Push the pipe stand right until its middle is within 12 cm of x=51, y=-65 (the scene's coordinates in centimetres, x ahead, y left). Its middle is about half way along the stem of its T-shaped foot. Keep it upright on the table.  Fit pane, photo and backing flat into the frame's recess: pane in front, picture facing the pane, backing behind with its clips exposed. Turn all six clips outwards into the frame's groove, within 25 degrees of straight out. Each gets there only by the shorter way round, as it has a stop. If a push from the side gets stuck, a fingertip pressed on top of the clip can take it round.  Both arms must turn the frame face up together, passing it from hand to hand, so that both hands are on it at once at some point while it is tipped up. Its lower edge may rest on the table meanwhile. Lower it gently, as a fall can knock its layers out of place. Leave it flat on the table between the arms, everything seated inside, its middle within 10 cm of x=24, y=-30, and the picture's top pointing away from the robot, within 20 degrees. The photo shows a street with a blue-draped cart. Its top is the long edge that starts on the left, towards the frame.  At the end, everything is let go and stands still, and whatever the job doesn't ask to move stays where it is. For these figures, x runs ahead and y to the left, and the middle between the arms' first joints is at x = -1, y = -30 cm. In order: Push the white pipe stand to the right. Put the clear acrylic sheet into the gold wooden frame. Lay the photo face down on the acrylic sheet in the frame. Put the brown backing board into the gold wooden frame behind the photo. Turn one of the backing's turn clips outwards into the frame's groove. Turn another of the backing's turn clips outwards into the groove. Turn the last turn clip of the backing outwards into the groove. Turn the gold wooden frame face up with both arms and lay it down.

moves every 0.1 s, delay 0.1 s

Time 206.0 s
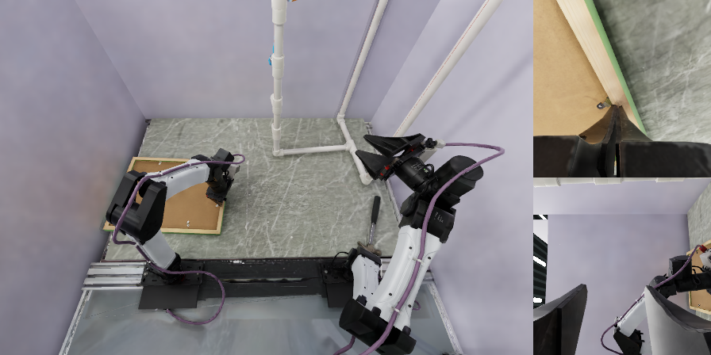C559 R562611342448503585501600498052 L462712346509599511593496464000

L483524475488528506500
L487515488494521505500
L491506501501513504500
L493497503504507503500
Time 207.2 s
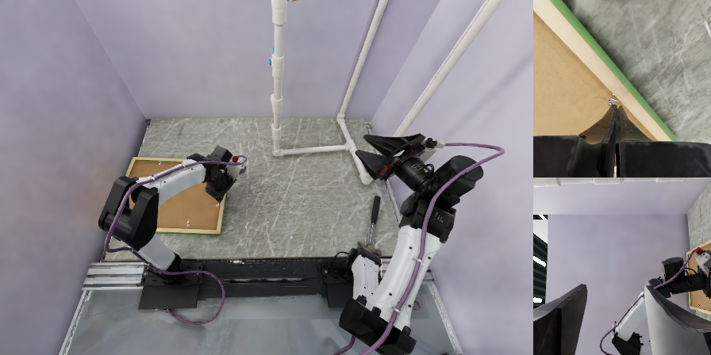C559 R562611342448503585501600498052 L462707348515598515580497440000

L495505498
L497503499
L499502500
hold
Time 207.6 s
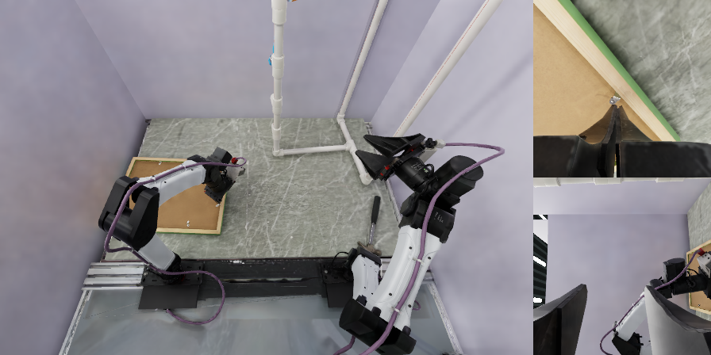C559 R562611342448503585501600498052 L461708348513598515580499441000

hold
L499502500499493500500
L498502500499485501500
L498503501499478501500
L497503501499474501500
L497503501499472500500
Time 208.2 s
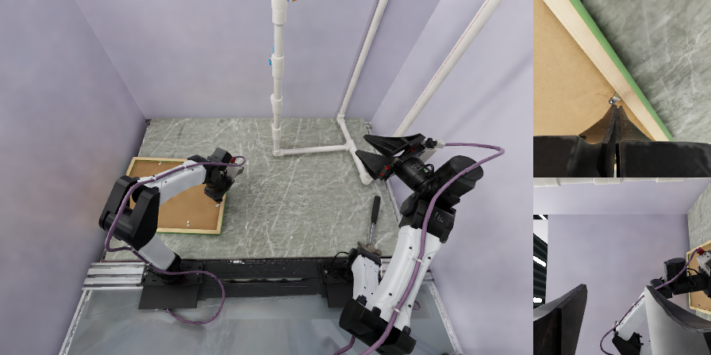C559 R562611342448503585501600498052 L461709348511598516586499449000

L497502502499471500500
L497502502499470500500
L496503502499469500500
L495502503499468500500
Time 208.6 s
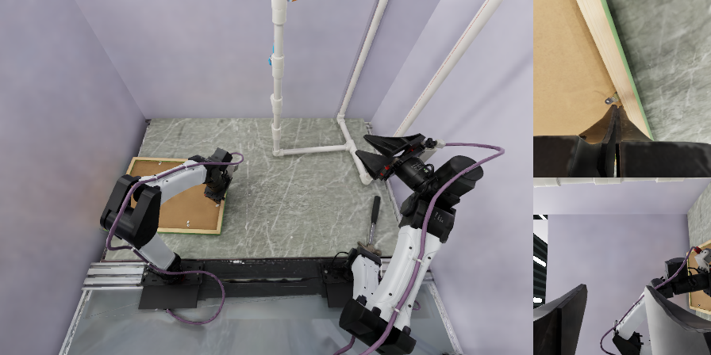C559 R562611342448503585501600498052 L461709348506598517596499470000

L494501503500468500500
L494501503500468501500
L494501502499468501500
L494506500497476502500
